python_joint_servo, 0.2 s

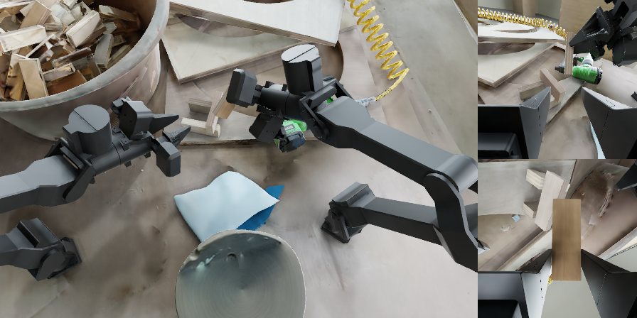R joints -21 63 32 0 -16 -135, 281 -111 165, 60 62 -50, -14 70 70, 30. L joints 18 70 22 29 11 -6, 221 22 153, 49 -81 -32, -81 -56 16, 39. Camera -105 -52 715, 38 -6 -92, -12 -99 2
right.servo_j([-0.373, 1.098, 0.553, -0.006, -0.274, -2.361])
right.gripper.move(0.030)
left.servo_j([0.310, 1.215, 0.378, 0.505, 0.190, -0.111])
left.gripper.move(0.039)

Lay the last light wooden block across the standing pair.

right.servo_j([-0.242, 1.167, 0.523, 0.170, -0.262, -2.317])
right.gripper.move(0.019)
